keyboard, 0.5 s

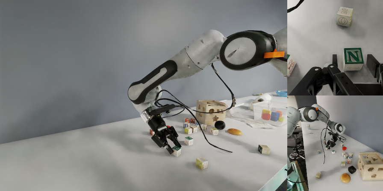R 141 349 562, 54 62 -57, -73 1 -68, 54. Camera 372, 0 19 98, 100 -1 0

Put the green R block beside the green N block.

> d8 r55 w7 q4 j6
